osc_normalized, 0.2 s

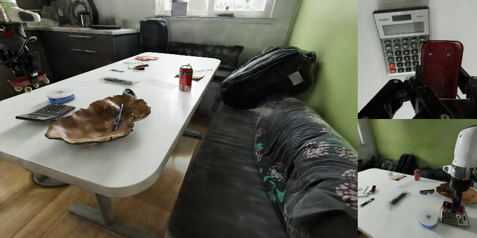R 372 240 126, 0 2 -100, -43 90 2, 50. Camera 267 -510 327, 66 55 -51, 65 -76 4

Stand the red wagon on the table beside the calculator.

[-0.051, 0.171, -0.044, -0.005, -0.003, -0.005, 0.77]
